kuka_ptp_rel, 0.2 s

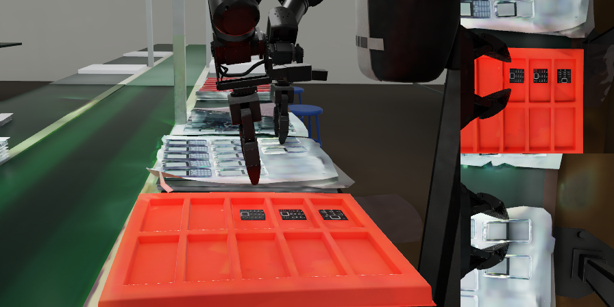R joints -80 -66 116 -124 45 -25 60, 248 -236 42, 0 -1 -100, -9 100 -1, 54. L joints -120 37 -157 -101 -12 -31 -34, 351 248 97, -15 -1 -99, -6 100 -1, 61. Camera 393 1088 397, 0 -96 -29, -100 -1 1

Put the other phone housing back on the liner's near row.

R: PTP_REL {A1 0.01, A2 -0.12, A3 0.02, A4 -0.14, A5 0.13, A6 0.23, A7 0.09}
R: GRIP(67.9)
L: GRIP(62.3)
